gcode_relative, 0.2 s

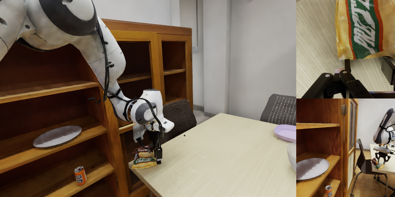R 580 -155 10, 0 1 -100, 90 44 0, 51. Camera -13 -340 466, 92 32 -23, 30 -95 -10

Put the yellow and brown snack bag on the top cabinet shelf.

G91 G1 X-0.6 Y1.3 Z0.7 A0.0 B0.0 C0.4 S50.1
